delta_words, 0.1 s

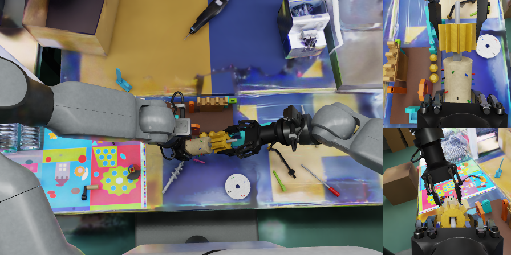R 85 923 208, -82 57 -3, 13 24 96, 62. L -2 984 204, 33 94 1, 2 0 -100, 50. Camera 1135, 0 96 26, 100 0 0

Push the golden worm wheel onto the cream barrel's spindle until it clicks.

R left 7 down 6 tipaway 0 close 41 L right 1 tipaway 0 close 42
